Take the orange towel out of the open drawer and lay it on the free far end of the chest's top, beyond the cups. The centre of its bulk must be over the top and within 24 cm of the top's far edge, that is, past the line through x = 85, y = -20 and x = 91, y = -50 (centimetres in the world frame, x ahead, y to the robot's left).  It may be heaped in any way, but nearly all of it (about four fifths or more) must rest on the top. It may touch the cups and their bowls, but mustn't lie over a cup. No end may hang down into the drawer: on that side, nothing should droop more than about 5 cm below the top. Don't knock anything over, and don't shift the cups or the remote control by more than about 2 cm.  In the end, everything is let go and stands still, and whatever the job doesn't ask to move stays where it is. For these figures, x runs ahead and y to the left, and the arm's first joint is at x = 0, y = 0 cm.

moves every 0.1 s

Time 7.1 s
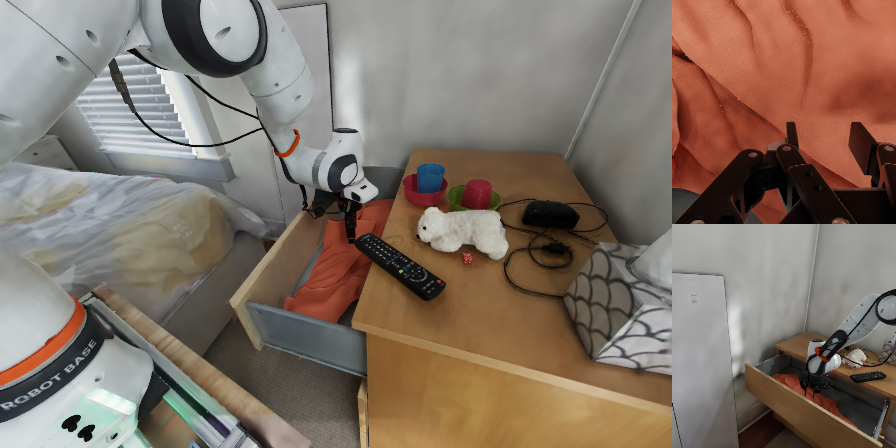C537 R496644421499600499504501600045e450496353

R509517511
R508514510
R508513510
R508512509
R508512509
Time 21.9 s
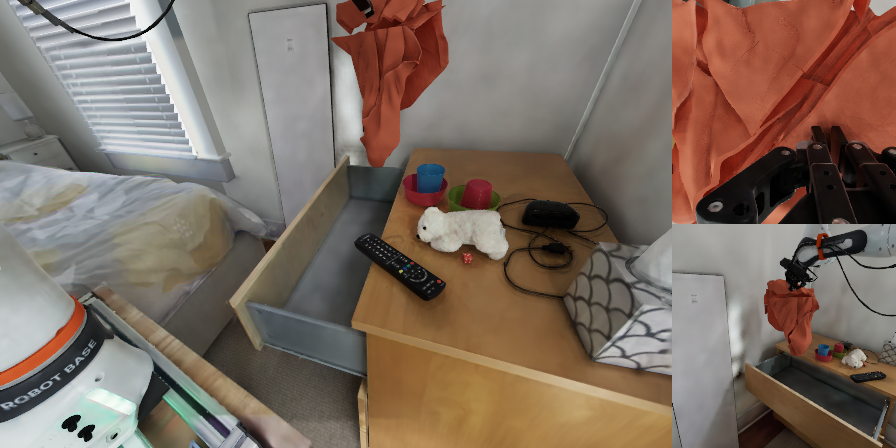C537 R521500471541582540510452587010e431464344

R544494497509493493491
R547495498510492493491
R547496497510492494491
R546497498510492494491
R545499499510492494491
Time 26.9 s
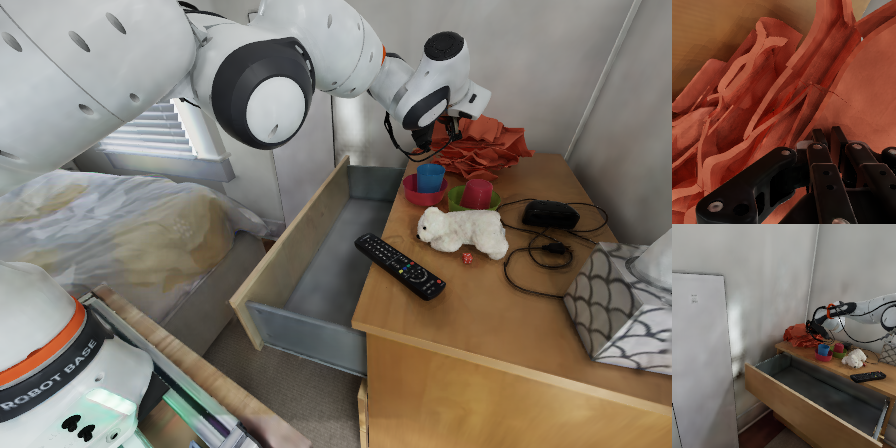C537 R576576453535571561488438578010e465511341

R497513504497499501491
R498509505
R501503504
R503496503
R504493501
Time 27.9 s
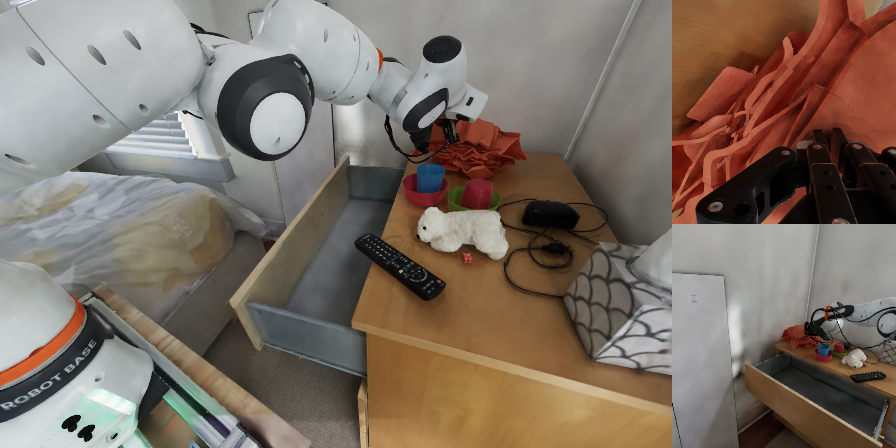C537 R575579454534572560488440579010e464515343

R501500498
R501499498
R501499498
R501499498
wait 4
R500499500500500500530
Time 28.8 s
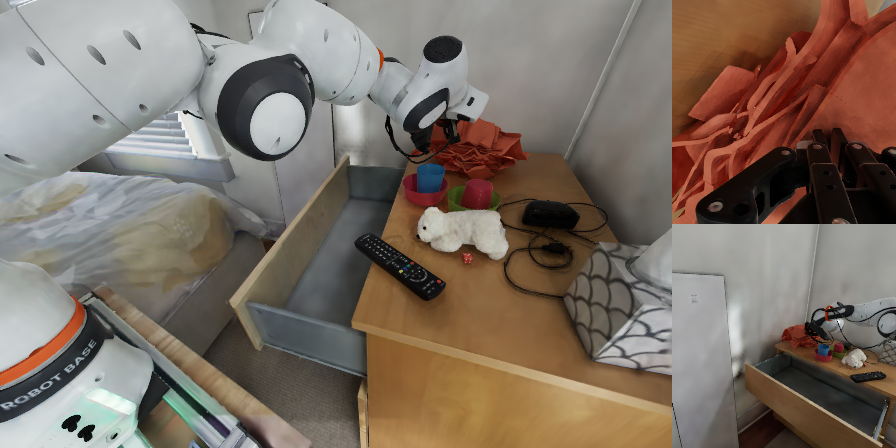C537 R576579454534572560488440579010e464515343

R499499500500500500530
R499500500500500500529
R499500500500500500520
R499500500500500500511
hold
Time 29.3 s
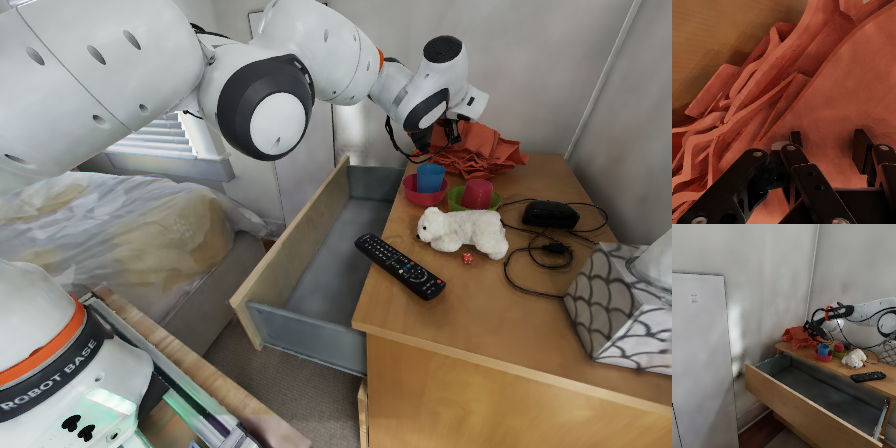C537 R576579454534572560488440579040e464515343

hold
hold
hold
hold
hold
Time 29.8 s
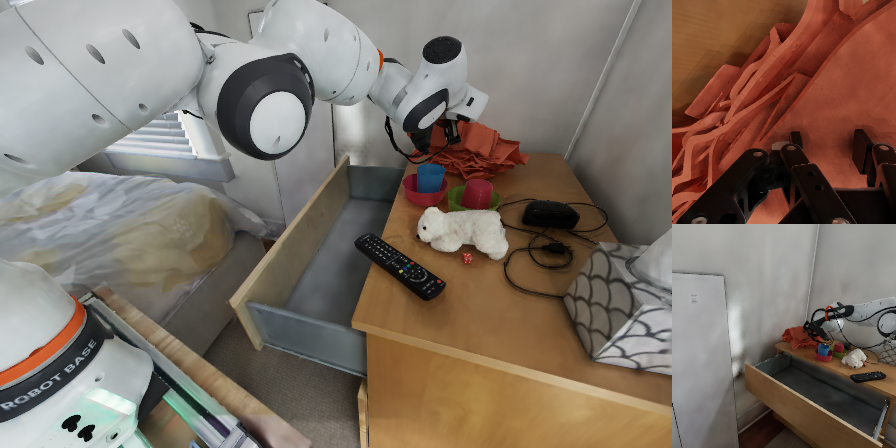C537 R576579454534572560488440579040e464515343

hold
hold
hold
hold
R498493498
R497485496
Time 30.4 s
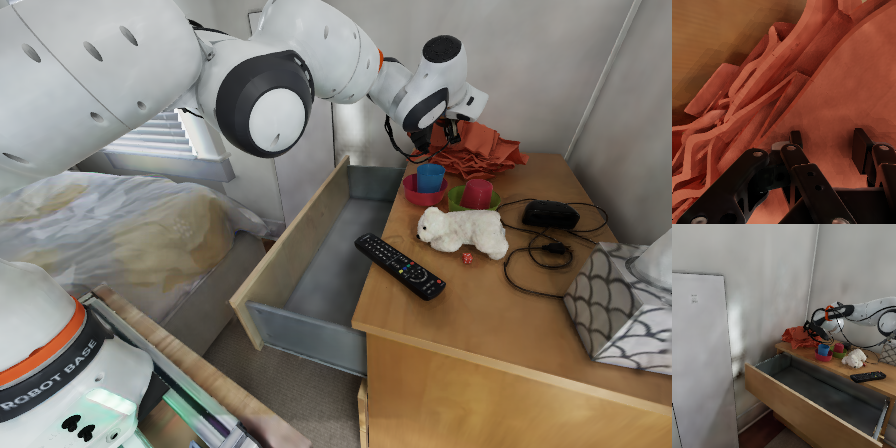C537 R576578454535572560488440579040e464513342

R494470492
R491457489499499500500
R486452485497496500500
R480451482495494500500
R475456479491490499540
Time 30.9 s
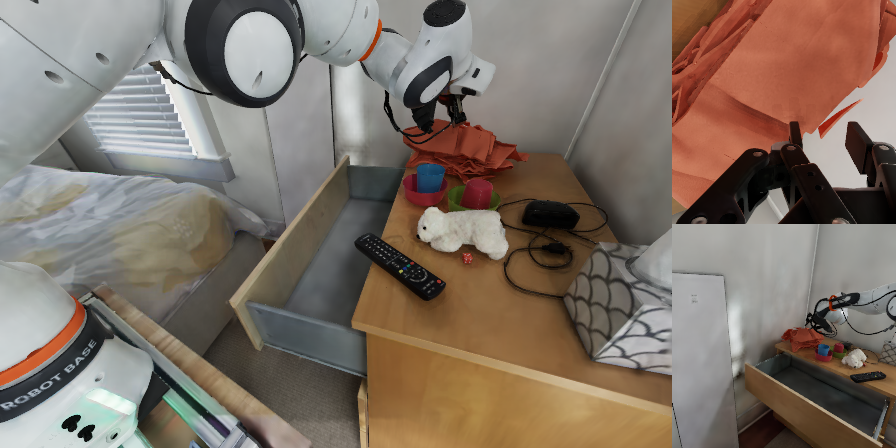C537 R575564451536572560486441579040e464500339

R470462476488486498540
R465467474485482497540
R464469472483480497539
R463470472481479496530
R463470472481478496521
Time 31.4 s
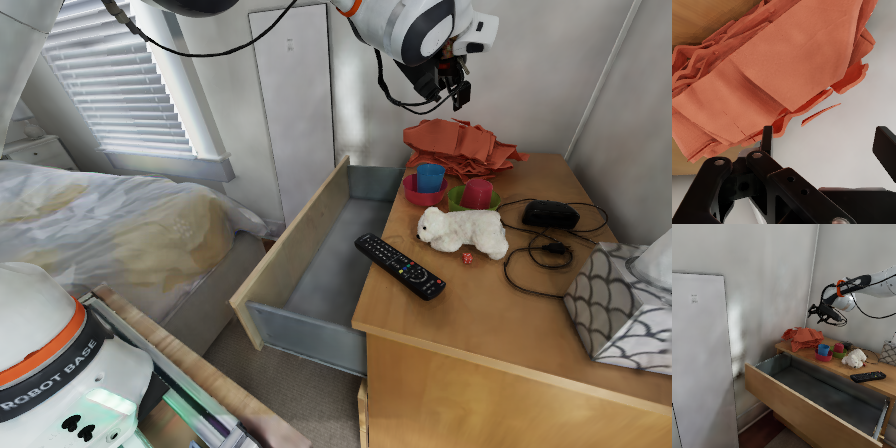C537 R567548442531579553467456584081e459479333

R463470472481478495513
R464469472481478495500
R465469472481478494500
R466468472481478494500
R475478479486483496500
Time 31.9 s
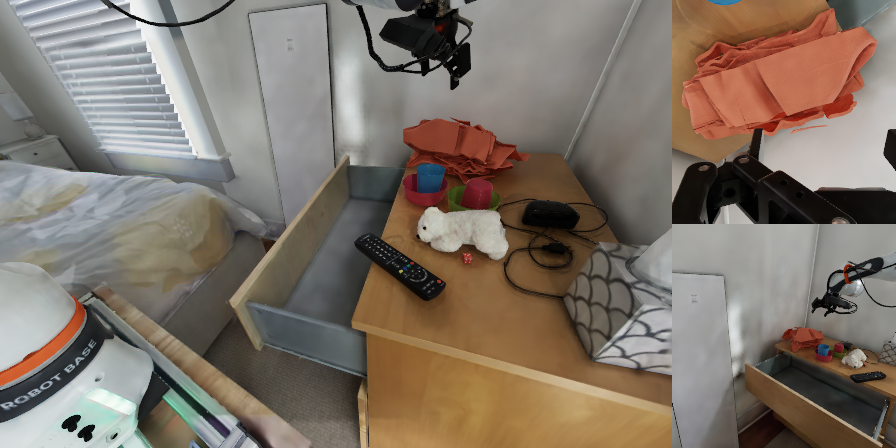C537 R556536433526587542445478581089e452466327

R484488486491489498500
R492497493495493500500
R496503497497495500500
R499504499498496501500
R499502500498496500500
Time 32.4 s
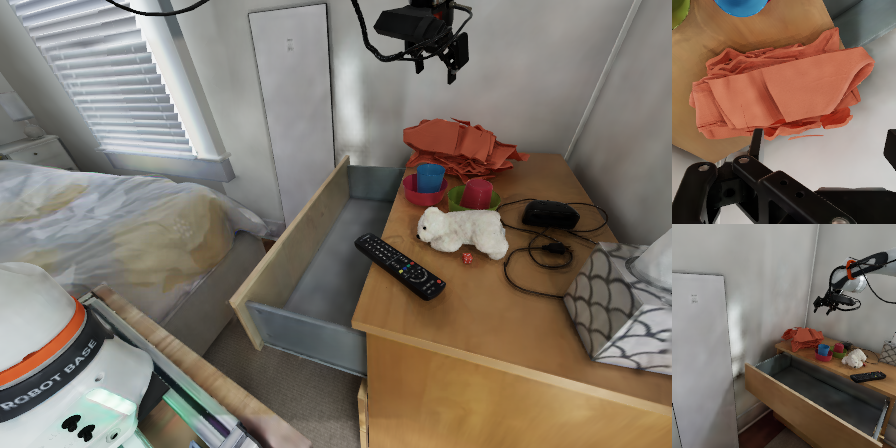C537 R553534430525589539441482578089e449463326

R500499501499497500500
R501498503
R501498503
R502497503
R502498503
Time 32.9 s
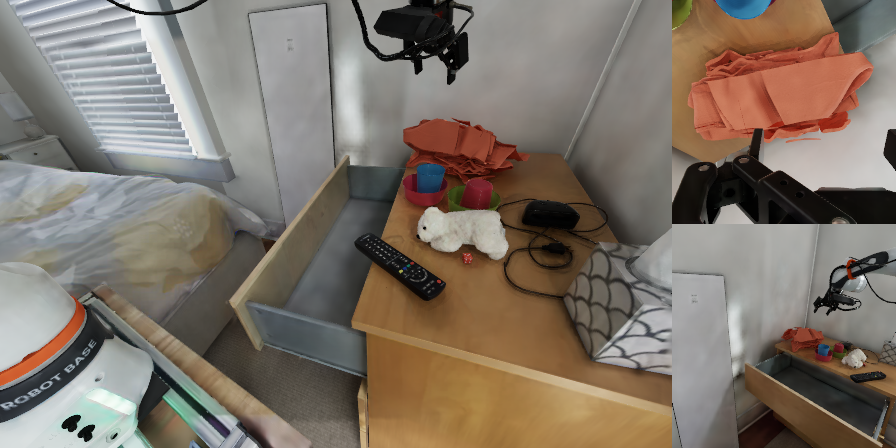C537 R553534430524589538439483577089e449463325

R502498502
R502500502
R502501502
R502502502
R502502502
R502502502
R501502501
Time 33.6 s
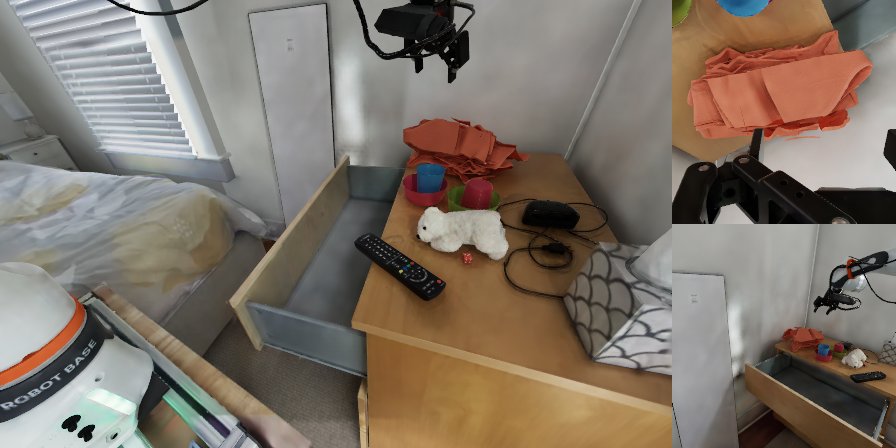C537 R553533430524589539439483577089e449463326

hold
hold
hold
hold
hold
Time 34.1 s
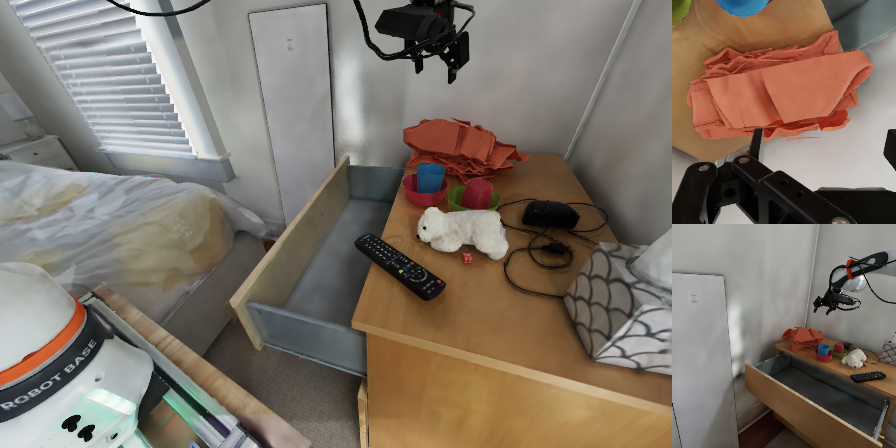C537 R553534430524589539439483577089e450463326

hold
hold
hold
hold
hold
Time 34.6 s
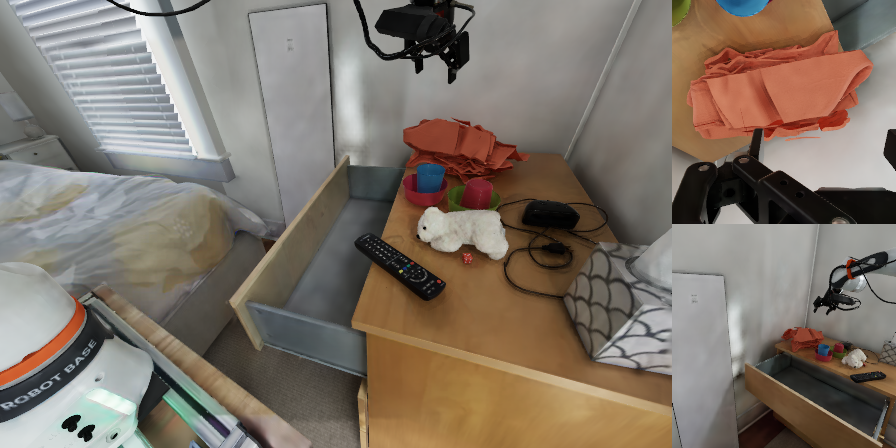C537 R553534430524589539439483577089e450463326

hold
hold
hold
hold
hold
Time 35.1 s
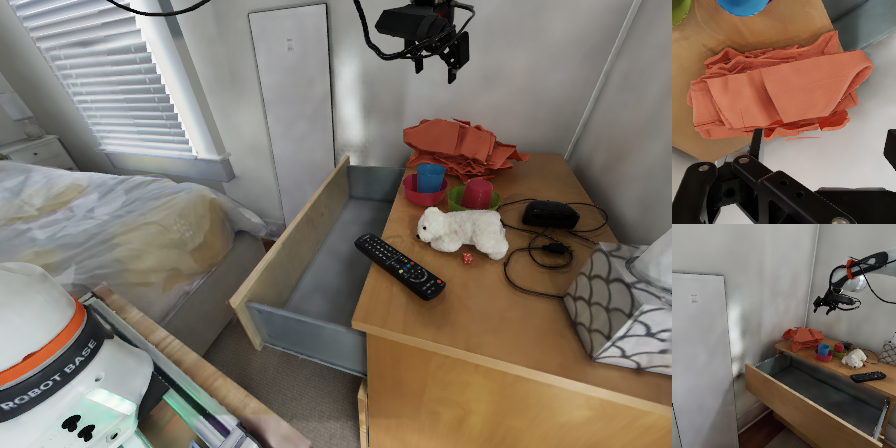C537 R553534430524589539439483577089e450463326

done
